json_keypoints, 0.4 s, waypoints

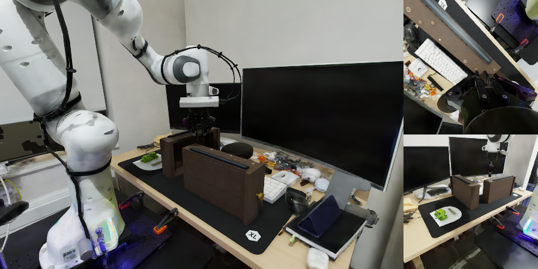R 409 -51 230, 0 0 -100, -64 77 0, 20. Camera -164 -589 488, 70 65 -29, 67 -74 -3
{"arm": {"points": [408.9, -51.5, 350.0, 421.4, -66.6, 229.9, 395.9, -35.8, 230.1]}}

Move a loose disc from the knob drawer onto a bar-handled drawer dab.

{"arm": {"points": [411.2, -61.0, 336.1, 424.7, -76.1, 216.1, 398.5, -45.9, 216.0]}}
